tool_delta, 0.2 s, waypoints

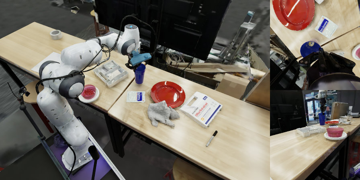R -1 797 861, 6 100 3, -88 7 -46, 5. Camera 959, 0 76 65, 100 0 0

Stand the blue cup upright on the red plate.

R572447459499502526495
